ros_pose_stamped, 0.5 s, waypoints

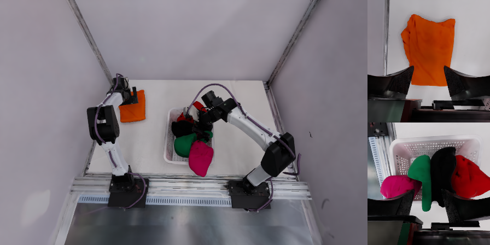R 240 -44 192, 1 62 -79, 100 -4 -2, 80. L 495 385 85, 62 13 -77, 20 -98 0, 84. Camera -193 5 970, 52 3 -85, 3 -100 -2
right_pose: {position: {x: 0.2403, y: -0.0440, z: 0.1919}, orientation: {x: -0.684, y: -0.652, z: -0.228, w: 0.234}}
right_gripper: {position: 0.0795}
left_pose: {position: {x: 0.4952, y: 0.3851, z: 0.0854}, orientation: {x: -0.936, y: -0.092, z: -0.337, w: 0.035}}
left_gripper: {position: 0.0838}

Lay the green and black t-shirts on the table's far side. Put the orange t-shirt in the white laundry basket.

right_pose: {position: {x: 0.2476, y: -0.0307, z: 0.1420}, orientation: {x: -0.687, y: -0.645, z: -0.241, w: 0.232}}
right_gripper: {position: 0.0801}
left_pose: {position: {x: 0.5085, y: 0.3893, z: 0.0365}, orientation: {x: -0.934, y: -0.072, z: -0.349, w: 0.027}}
left_gripper: {position: 0.0844}
